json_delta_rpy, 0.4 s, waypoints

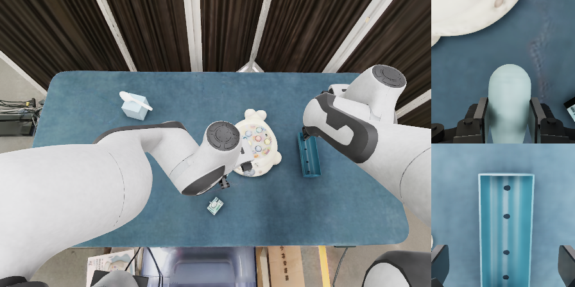R 562 -335 133, -1 0 -100, 13 -99 -1, 79. L 404 -14 90, 0 0 -100, -91 -41 0, 28. Camera 219 -11 852, 35 2 -93, 12 -99 2

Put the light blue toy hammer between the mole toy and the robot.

{"right": {"position": {"x": 0.1, "y": -0.1, "z": 0.0}, "rotation": {"roll": -0.3, "pitch": 0.1, "yaw": 0.1}, "grip": 0.92}, "left": {"position": {"x": -16.4, "y": -56.7, "z": 8.1}, "rotation": {"roll": 0.1, "pitch": 0.3, "yaw": 13.1}, "grip": 0.12}}
